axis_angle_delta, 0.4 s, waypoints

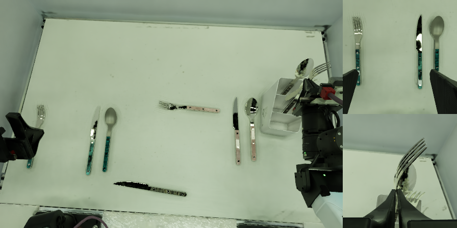R 404 -327 245, 100 -8 -1, -7 -98 20, 2. L 238 348 268, 74 0 -67, 1 -100 1, 88. Camera 157 -4 749, 28 2 -96, 6 -100 -1

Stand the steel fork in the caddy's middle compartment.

right position: 0.1 0.2 -7.2; rotation: 0.65 0.76 0.00 0.6; gripper: 0.0
left gripper: 8.9
